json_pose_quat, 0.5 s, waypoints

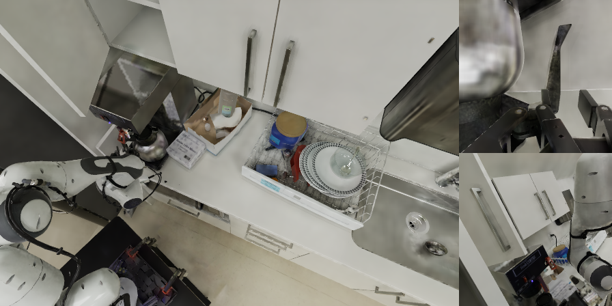R 431 450 150, 41 86 -31, -87 47 16, 36. Camera 338 -293 1185, 34 29 -89, 64 -77 -1
{"arm": {"position": [0.431, 0.450, 0.150], "rotation": [0.469, -0.373, 0.718, 0.353], "gripper": 0.036}}

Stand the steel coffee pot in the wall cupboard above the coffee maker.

{"arm": {"position": [0.447, 0.476, 0.128], "rotation": [0.469, -0.371, 0.724, 0.343]}}
